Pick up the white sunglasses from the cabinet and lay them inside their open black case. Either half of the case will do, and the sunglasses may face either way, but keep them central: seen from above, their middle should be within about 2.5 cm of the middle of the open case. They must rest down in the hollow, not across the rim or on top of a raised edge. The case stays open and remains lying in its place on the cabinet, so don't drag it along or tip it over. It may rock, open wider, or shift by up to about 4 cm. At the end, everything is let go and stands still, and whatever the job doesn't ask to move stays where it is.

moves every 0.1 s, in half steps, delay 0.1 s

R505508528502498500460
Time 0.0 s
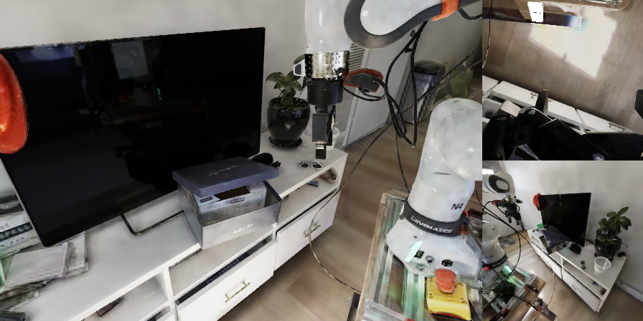C532 R550582390511597480458487410086e655491366

R510518556502496500460
R514526584504494500460
R514526580502496500467
R516528584502494500477
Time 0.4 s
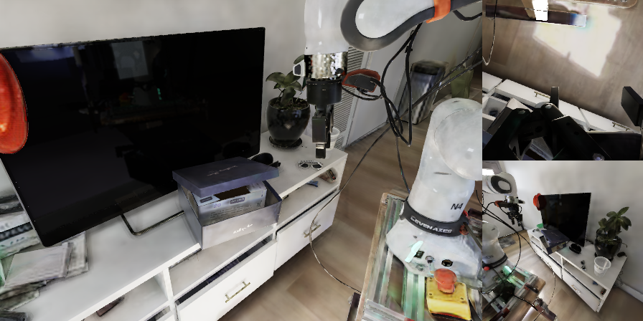C532 R552585398512598481459488410051e653489367

R517528588504492500486
R517530596504492502495
R514526578504494502500
R516526582504494500500
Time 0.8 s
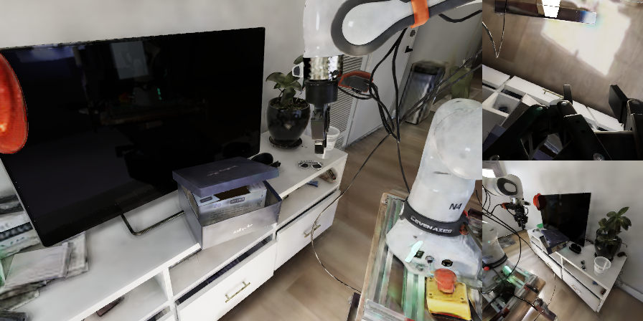C532 R554588410511598483461489409042e649487368

R519528585504492500500
R519530595504490500500
R516524580504492500500
R514524584504492500500
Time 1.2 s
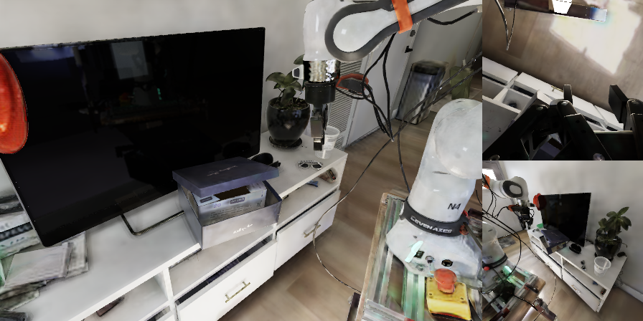C532 R556593421511598485463490408042e644486370

R515524590504492500500
R515524600504492500500
R514520584504492500500
R515520588504492498500
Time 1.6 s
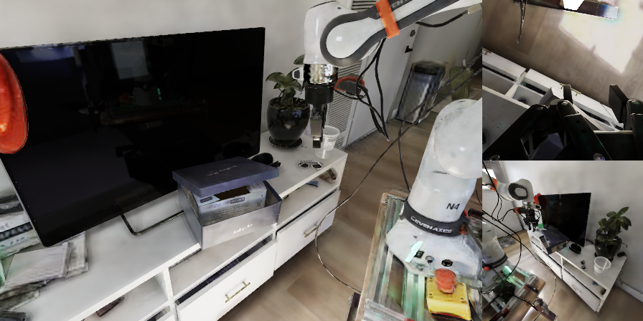C532 R558596431511599487465491407042e640484372

R515522592504492498500
R515524602504492498500
R515520586504492498500
R515522588504492498500
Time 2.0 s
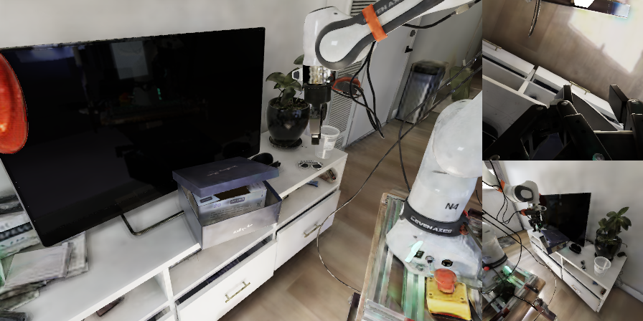C532 R560599442511599489467493406042e634482377

R515524592504492498500
R517526602504490498500
R517522588504492498500
R517524590504492498500
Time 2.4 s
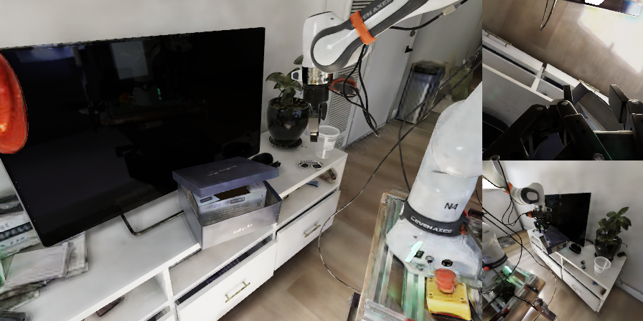C532 R561603453511599490469494405042e628481382

R517524594504492498500
R519526601504490498500
R519522587504492498500
R519524589504492498500
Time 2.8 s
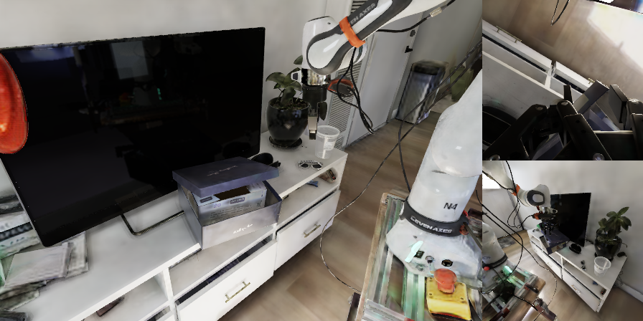C532 R564607466511599492472495404042e621481389

R519526593506492498500
R519528601506490498500
R519524585504492498500
R519526587504492498500
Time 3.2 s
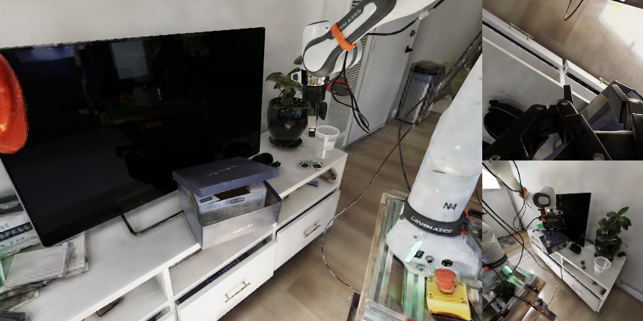C532 R566610476511599495474498403042e615481394

R517526592504492498500
R515530600504492500500
R512524584502492500500
R510530584502492500500
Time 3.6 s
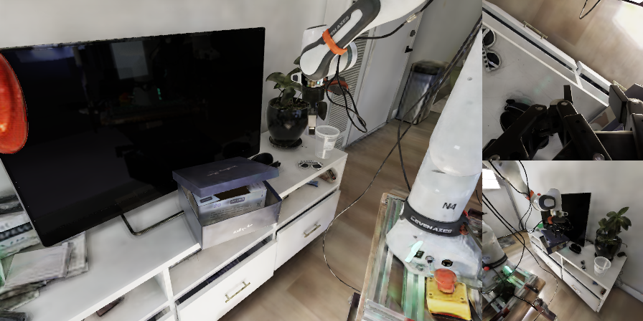C532 R568613488512599498477500403042e608483401

R511534588502492500500
R513538596502492502500
R510532580502492502500
R512536584502492502500
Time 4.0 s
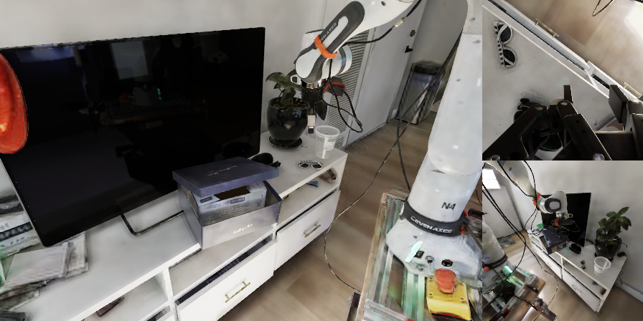C532 R570618499512599499480502402042e602486408

R513540586504490502500
R513544594506488502500
R512538578504490502500
R512546576502492502500
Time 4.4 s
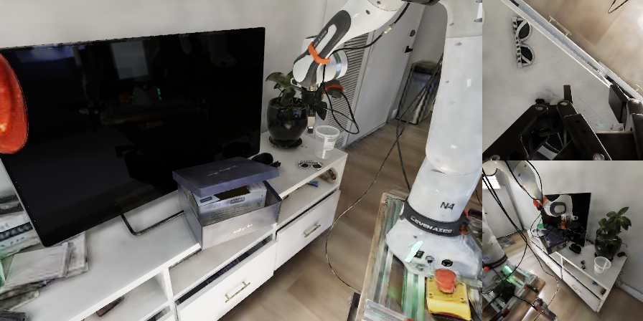C532 R573623510512599503484505401042e597491415

R510550578
R511556586
R506548572
R506556572
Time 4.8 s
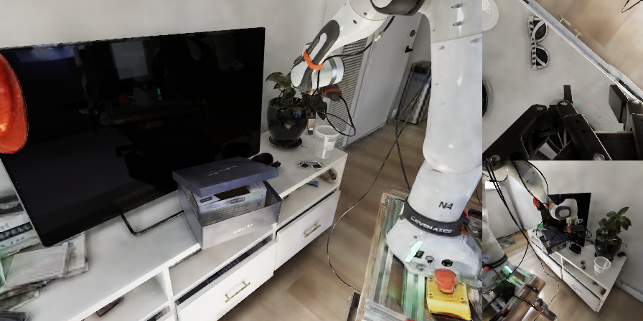C532 R576630520512599503485505401042e592497424

R506564572
R506572576
R506560564
R506568560
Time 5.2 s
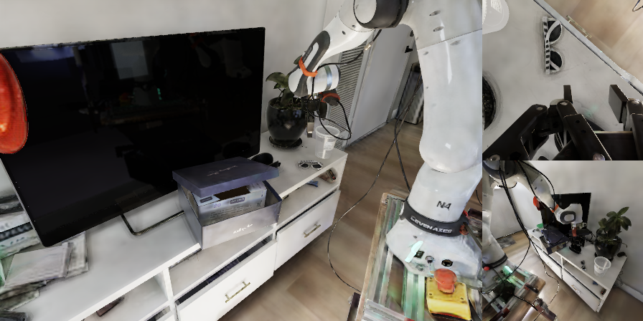C532 R578639528513599503485505401042e589505432

R506574558
R506580558
R506570552
R503566544
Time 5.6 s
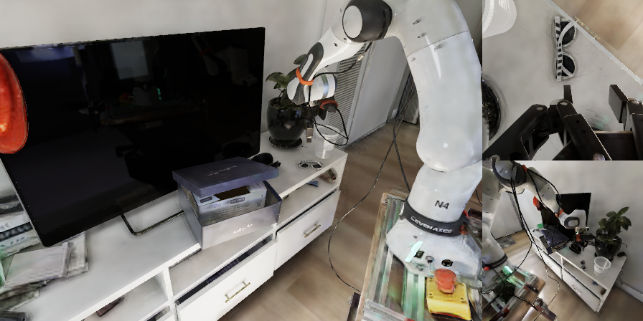C532 R579648534513599503485505401042e587512438

R501558536
R497552530
R497546526
R497540524
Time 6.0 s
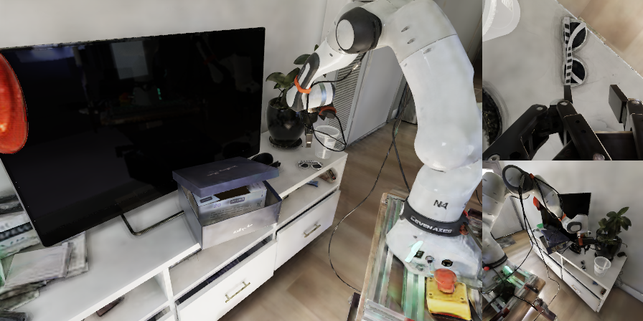C532 R580655537513599503486505401042e586518442

R499534520
R499528518
R496526516
R496524516
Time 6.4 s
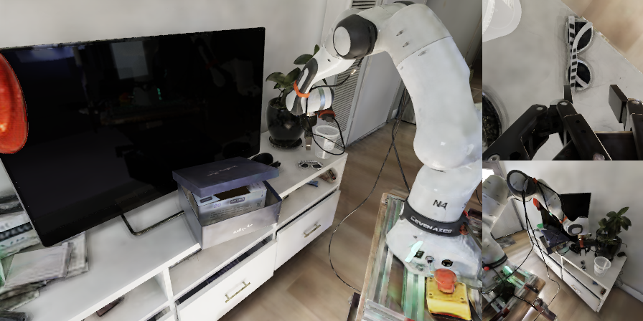C532 R581659538513599503486505401042e586521445

R496524514
R496520514
R496516512
R494512510
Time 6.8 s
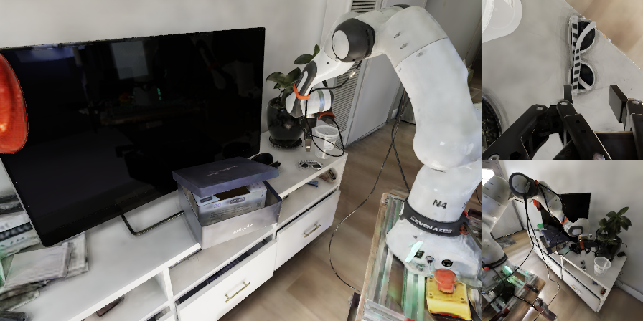C532 R581661539513599503486505401042e586523446

R494508508
R494506506
R496506506
R500504504
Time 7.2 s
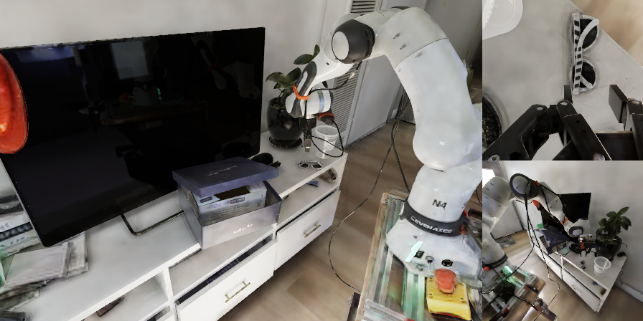C532 R581662540512599503486505401042e586524446

hold
hold
hold
hold
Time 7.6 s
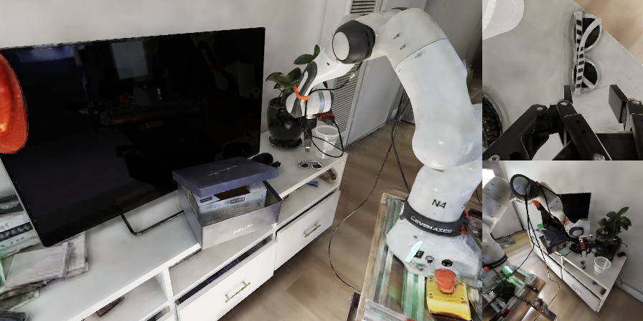C532 R581662541511599503487505401042e587525447

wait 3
R514522500504500498500
R528544501508500498500
R538562499508500498500
R544570497508500498500
R532550495
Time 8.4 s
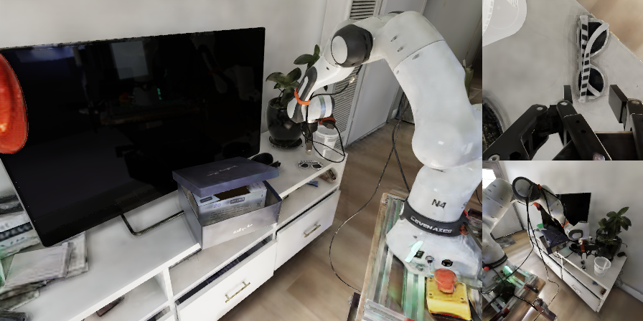C532 R585669541512599507487509401042e587528449

R522542495
R512534496
R506524498
R504524500
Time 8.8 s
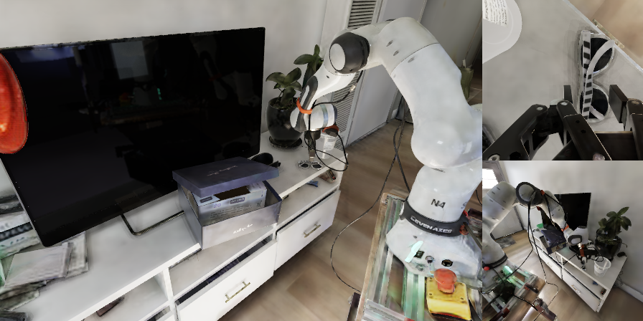C532 R588676541512599508487510401042e587532451

R502526504
R502526506
R502520506
R502518506
